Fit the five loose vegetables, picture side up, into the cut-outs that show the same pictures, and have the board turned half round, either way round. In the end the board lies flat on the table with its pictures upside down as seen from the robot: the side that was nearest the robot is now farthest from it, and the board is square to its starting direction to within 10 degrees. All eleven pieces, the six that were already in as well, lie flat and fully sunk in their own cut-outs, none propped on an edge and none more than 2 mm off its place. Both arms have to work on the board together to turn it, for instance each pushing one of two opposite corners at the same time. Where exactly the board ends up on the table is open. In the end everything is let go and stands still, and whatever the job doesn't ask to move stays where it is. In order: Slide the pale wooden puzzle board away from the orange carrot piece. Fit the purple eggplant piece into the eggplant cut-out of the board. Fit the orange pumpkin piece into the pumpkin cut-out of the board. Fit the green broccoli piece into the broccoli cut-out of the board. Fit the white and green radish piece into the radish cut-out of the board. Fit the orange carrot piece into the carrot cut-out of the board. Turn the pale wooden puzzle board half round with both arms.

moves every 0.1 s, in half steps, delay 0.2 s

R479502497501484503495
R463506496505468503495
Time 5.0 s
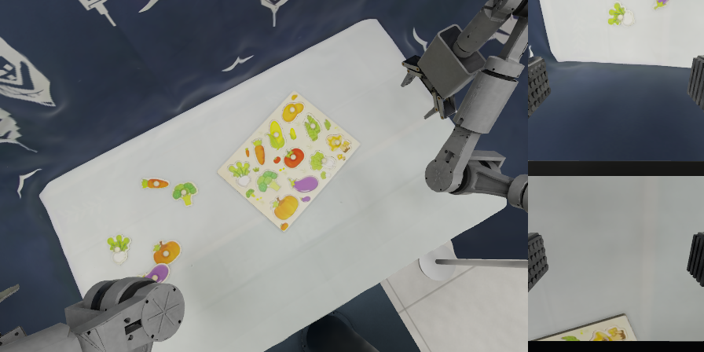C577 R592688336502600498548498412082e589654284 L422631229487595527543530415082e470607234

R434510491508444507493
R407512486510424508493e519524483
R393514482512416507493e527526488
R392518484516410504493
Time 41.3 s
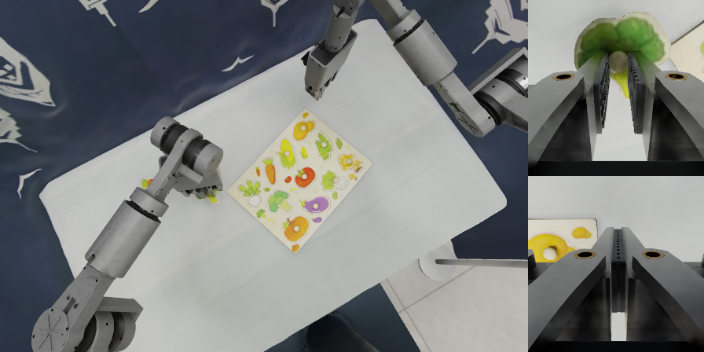C577 R536695344499600499567501574000e595634307 L474699285503600493598499521012e441623225

L616500497504470497500
L614500496504472497500
L611500497504474497500e552488513
L575514489504482497500e527492506
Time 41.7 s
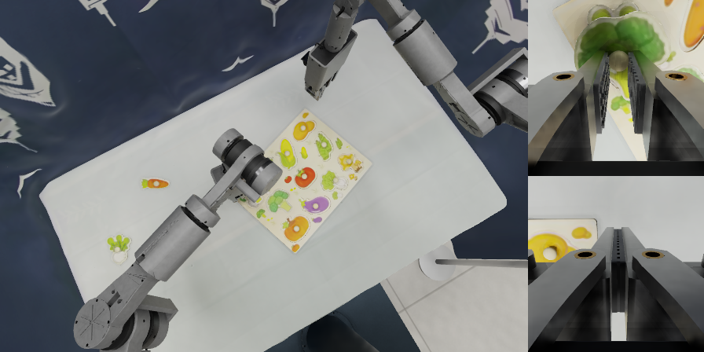C577 R536695344499600499567501574000e595634307 L499699284506600498590496544012e452626227

L536526484503490499500
L513526484
L501516489
L498508495e492492502
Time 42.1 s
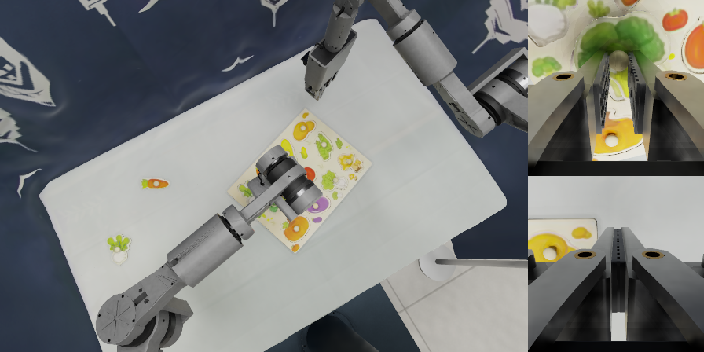C577 R536695344499600499567501574000e595634307 L513702283508600501584493554012e458626228

Le495488504
hold
hold
hold
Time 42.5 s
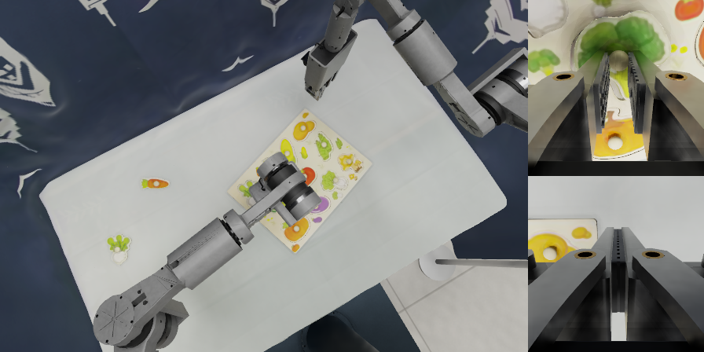C577 R536695344499600499567501574000e595634307 L513704281508600500584493554012e457626228

L499506497500500500509
L499512493
L498508492
L497504489e486490501
L498502492e488484505
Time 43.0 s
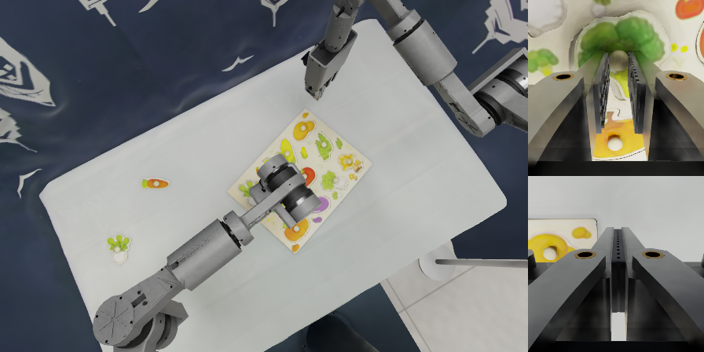C577 R536695344499600499567501574000e595634307 L514705280508600501584493554012e457626227

L495502497
L499502502
L500506500
hold
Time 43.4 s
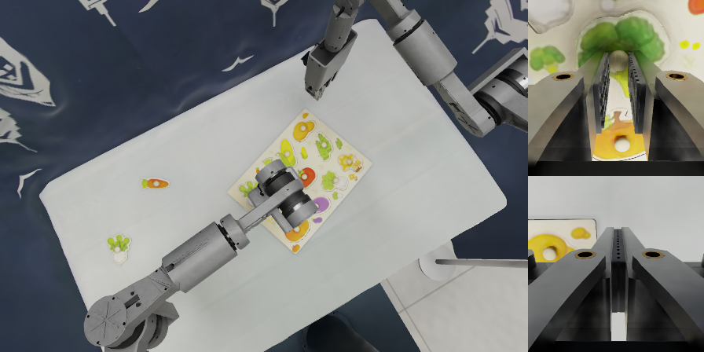C577 R536695344499600499567501574000e595634307 L513706279508600501584493554012e455625227

Le498488504
Le497488505
hold
hold
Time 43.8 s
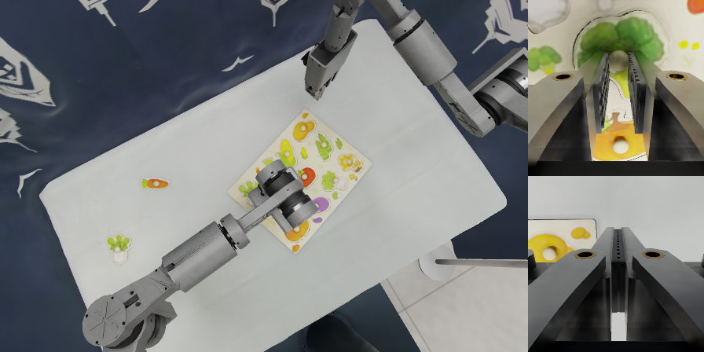C577 R536695344499600499567501574000e595634307 L513706279508600501584493554012e454625228

hold
hold
L500498500500500500520
L500498500500500500520
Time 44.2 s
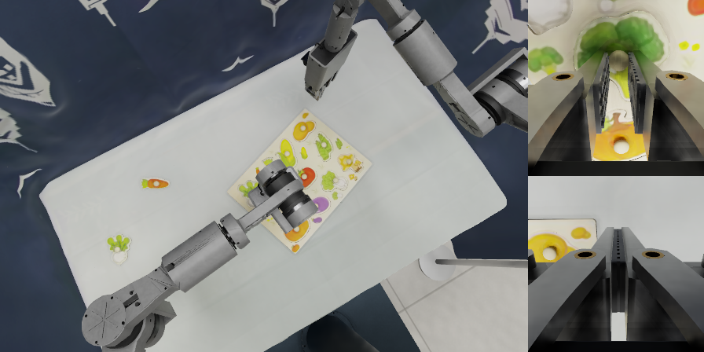C577 R536695344499600499567501574000e595634307 L513706279508600501584493554012e454624228

L500484500500500500515
L500470500
L501460503e491462511
L501452503e491454513
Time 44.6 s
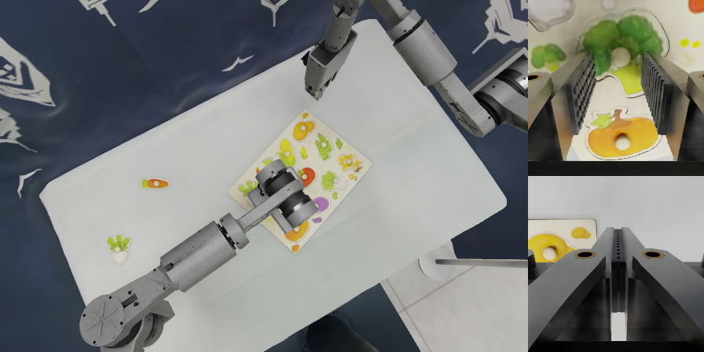C577 R536695344499600499567501574000e595634307 L513705279508600501584493554030e454623228

L498460504
L499474502
L500488500
hold
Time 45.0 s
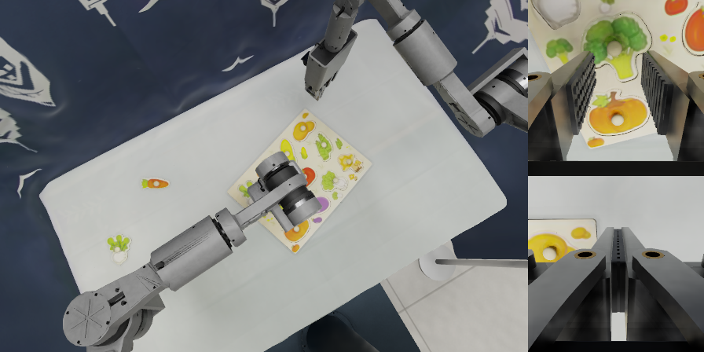C577 R536695344499600499567501574000e595634307 L513696279508600501584493554030e452616230

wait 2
L498498504502502501500e502500501
L491492511504506502500e498506499
L483482518506512501500e496512495
L474474527509516500500e490520492
L461470533511516501500e488526489
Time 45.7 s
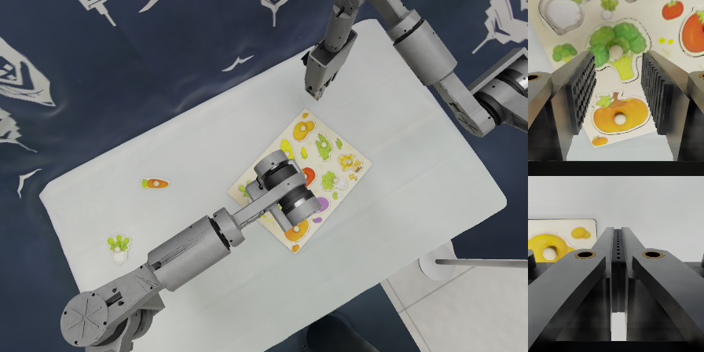C577 R536695344499600499567501574000e595634307 L511694281507600503586493551030e452617230

L450468537512518502500e486530488
L433466539511518504500e485536485
L413466534511516506500e485540482
L399472526510512508500e484544480
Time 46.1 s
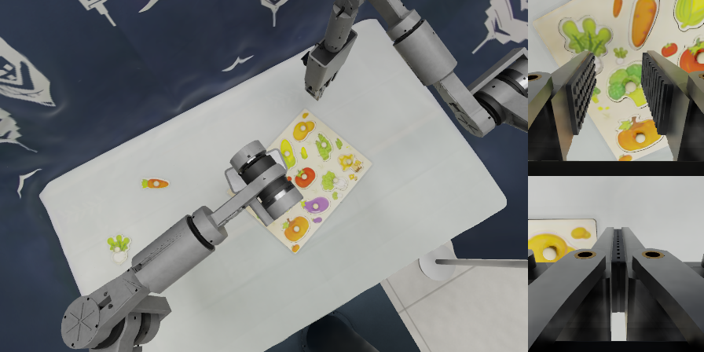C577 R536695344499600499567501574000e595634307 L501687289505599511592491537030e449622228

L378480518507508508500e484546475
L368490500501506507500e485548473
L358500481495502509500e488548473
L355512461491500509500e489546471
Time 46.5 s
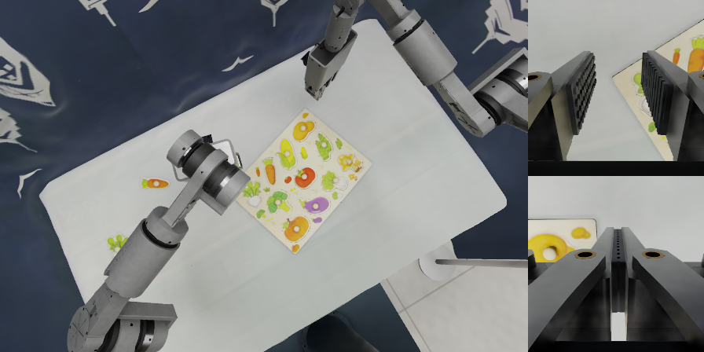C577 R536695344499600499567501574000e595634307 L476681294499599517596496527030e446631223

L359522441487498507500e490546469
L370532421483494502500e492546468
L382538408479492500500e493540471
L401538402479494497500e495536472
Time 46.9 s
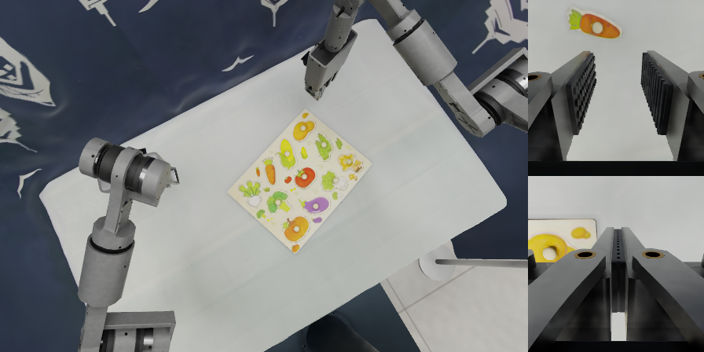C577 R536695344499600499567501574000e595634307 L444683284492599509596505527030e444641217

L422538402477494496500e497532476
L439534407478494495500e498526478
L459528421483496493500e499522481
L473520442489496496500e499516486
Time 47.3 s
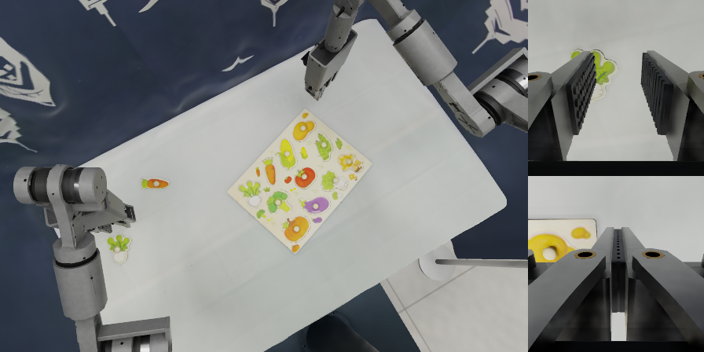C577 R536695344499600499567501574000e595634307 L424691263493599492595509530030e443649211

L487512465492496498500e499508493
L496504486e499502497
hold
hold
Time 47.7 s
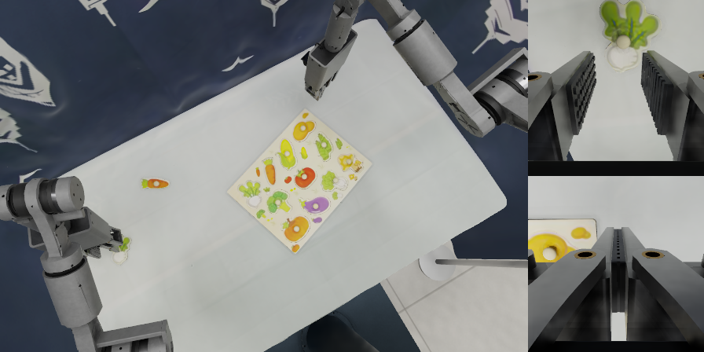C577 R536695344499600499567501574000e595634307 L418694252496599483594509532030e442652209

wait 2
L500508500499512497500
L498514499500524496500
L496526498499540493500
L496538498497556489500
L496544495498548492500
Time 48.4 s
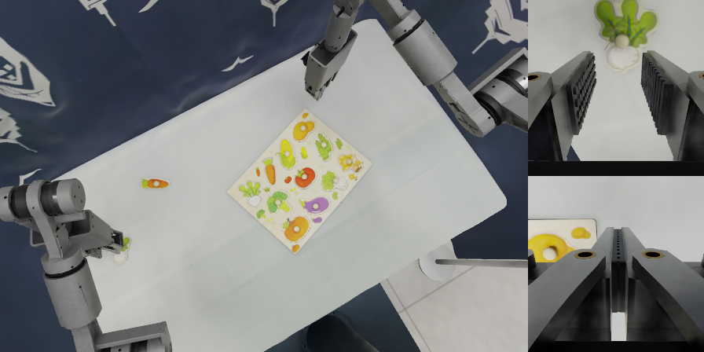C577 R536695344499600499567501574000e595634307 L418696252497599483597507523030e442653208

L496546495498538495500e476512473
L498534495497520496500e481508480
L498522495
L499510497
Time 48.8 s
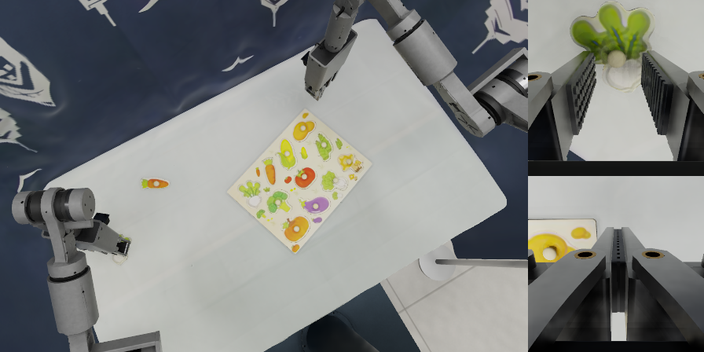C577 R536695344499600499567501574000e595634307 L418706252497599483599500485030e438655203

hold
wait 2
L501498503500500500495
L501496503500500500495
L500498500500500500495
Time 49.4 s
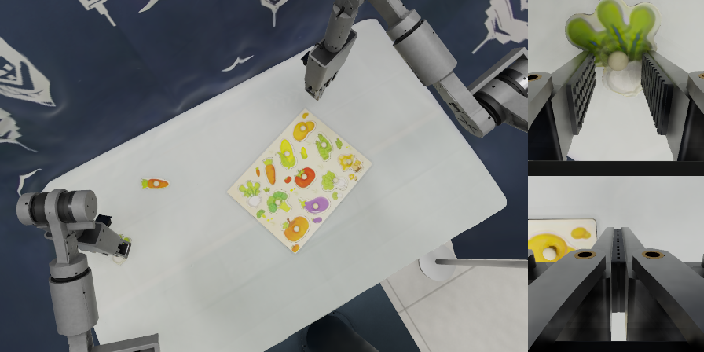C577 R536695344499600499567501574000e595634307 L418708251497598483599500484030e437656202

L500500500500500500493
L500500500500500500495
L500500500500500500493
L500500500500500500493
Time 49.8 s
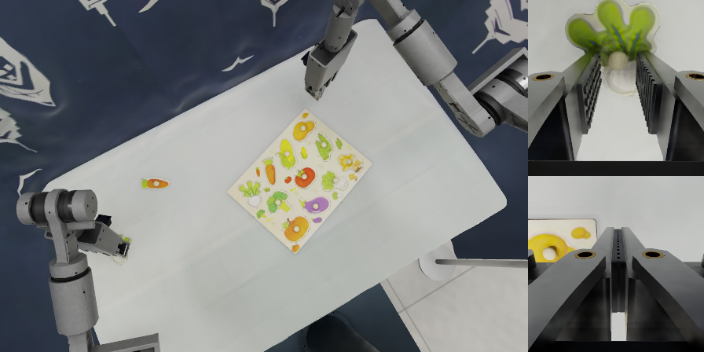C577 R536695344499600499567501574000e595634307 L418707251497598483599500484021e437656202

L500500500500500500495
L500480500500500500494
L500460500500500500495
L500456504503500499495
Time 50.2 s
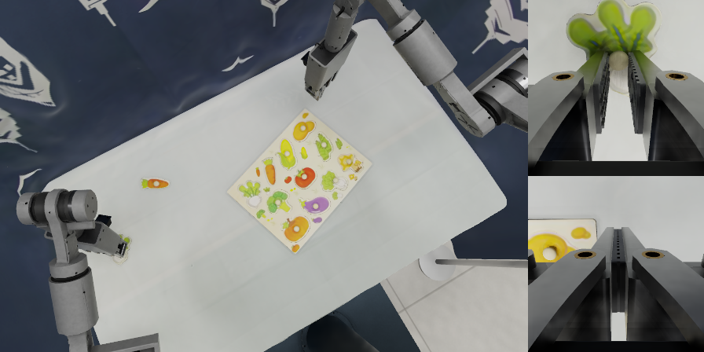C577 R536695344499600499567501574000e595634307 L418707251497598482599500484012e437655202

L500456504503500499495
L499476502500500500507
L499494502e489494499
Le490498497
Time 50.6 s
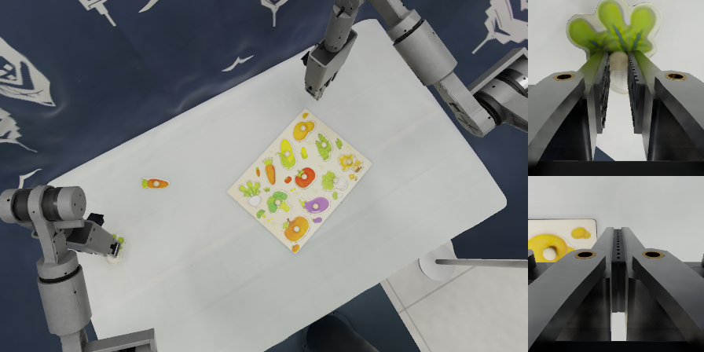C577 R536695344499600499567501574000e595634307 L418698251497599483599500484011e436653204

hold
hold
hold
hold
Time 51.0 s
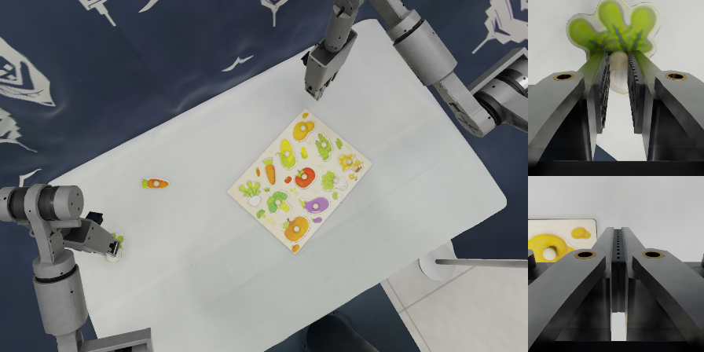C577 R536695344499600499567501574000e595634307 L418697252498599483599500484012e435652205

L506500506e501498503
L524498527502504501500e504492509
L546494548506510501500e509484521
L569490565507512499500e514476528
L591490575507512499500e517464539
L611490577504512500500e522456544
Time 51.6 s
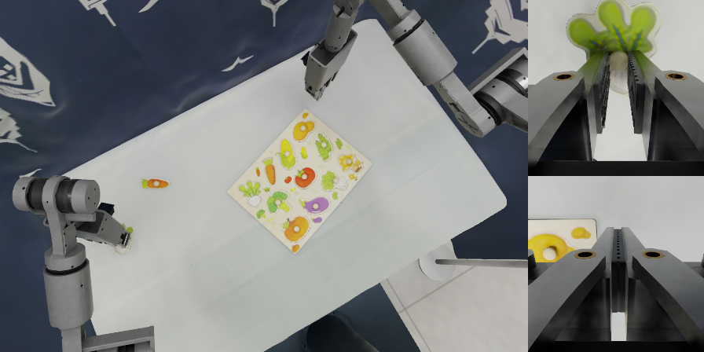C577 R536695344499600499567501574000e595634307 L425697259497599486598500480012e436649208

L622492572504512500500e529450548
L626494562503508499500e531446547
L628498550e536440547
L623500538500496500500e539440545
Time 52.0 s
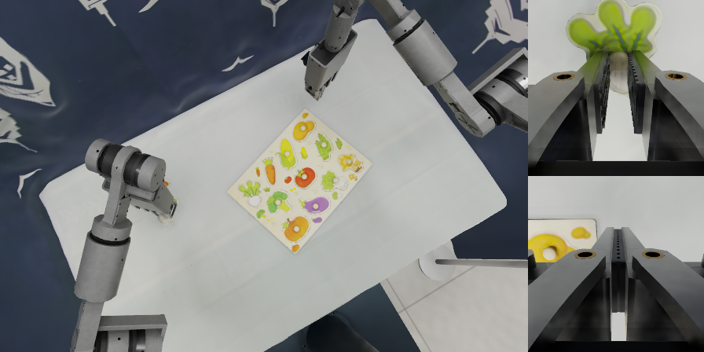C577 R536695344499600499567501574000e595634307 L450696275498599490596499473012e441640217

L612500529499490502500e541438541
L596506521498486504500e542440537
L581506519500482504500e543442530
L566502518500478504500e538446526
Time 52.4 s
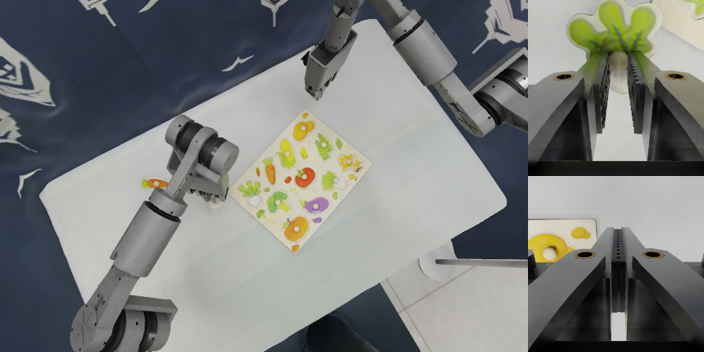C577 R536695344499600499567501574000e595634307 L477697282499599489598498478012e449628226

L550502521502476505500e537452520
L536500522504478505500e531460515
L526498519505482503500e522468510
L516498516504486502500e518476508
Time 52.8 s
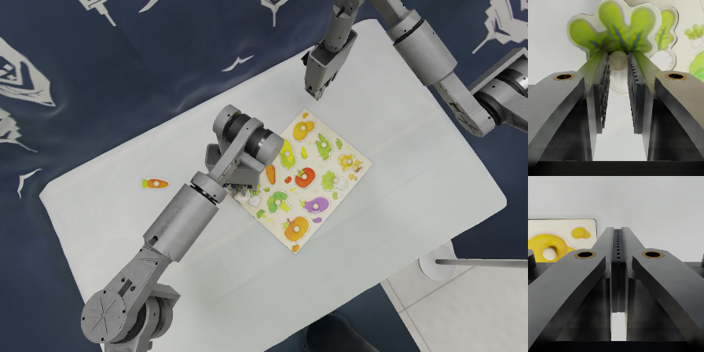C577 R536695344499600499567501574000e595634307 L491698286499599489600501495012e458617231

L508498511502490501500e513486505
L502498505e506494501
hold
hold
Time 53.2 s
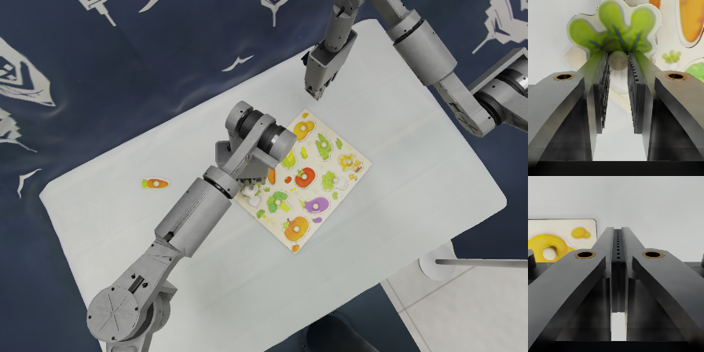C577 R536695344499600499567501574000e595634307 L494698289499600492600502505012e461612232

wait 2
L501516489
L503530479501500503500
L503530481
L502524488
